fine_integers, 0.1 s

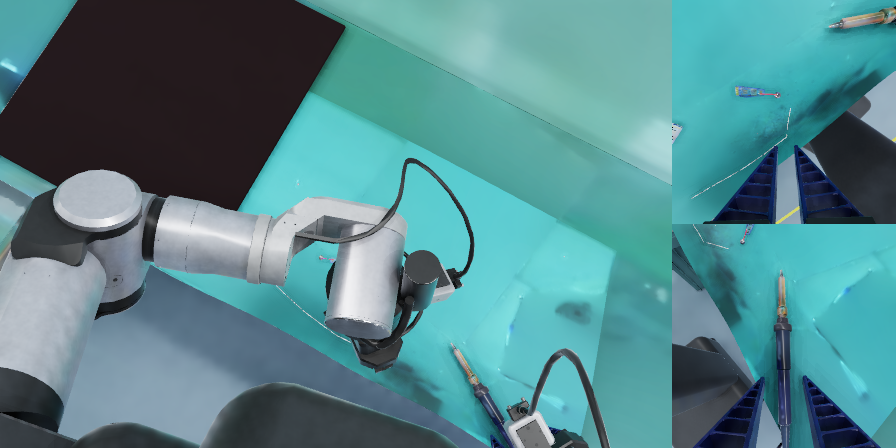R 188 -231 25, 39 45 -81, 75 -66 0, 39. L 243 -20 41, -12 -11 -99, -75 -65 17, 19. Camera 147 -11 1113, 21 7 -98, 31 -95 0
18795,-23128,2534,-25175,-11385,-8169,3929,24266,-2014,4092,27166,-12414,-974,1869

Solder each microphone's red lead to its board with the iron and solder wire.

19150,-23455,4775,-25666,-11217,-7743,3982,24958,1396,8230,28402,-9396,56,1946
